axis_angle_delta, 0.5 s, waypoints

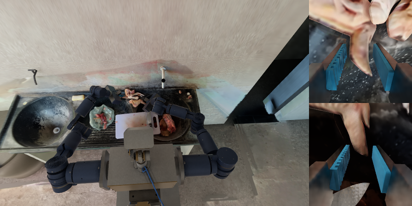R 592 -23 -2, 45 35 -82, 77 -61 16, 27. L 650 169 22, 30 -53 -79, -89 -45 -3, 32. Camera -185 -44 1234, 53 -3 -85, -6 -100 0

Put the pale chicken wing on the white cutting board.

right position: 0.6 0.5 -1.1; rotation: -0.56 0.71 0.43 0.7; gripper: 0.0
left position: 0.1 -0.4 -0.4; rotation: -0.88 -0.28 0.39 0.1; gripper: 0.0
